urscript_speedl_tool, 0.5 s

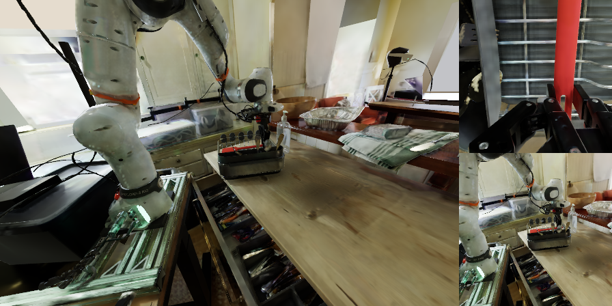R 148 309 715, 1 100 0, -6 0 100, 21. Camera 451, -5 43 90, 99 11 0

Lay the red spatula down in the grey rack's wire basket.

speedl(in_tool([0.000, 0.001, 0.064, 0.01, 0.01, -0.02]), a=5)
rq_move(255)
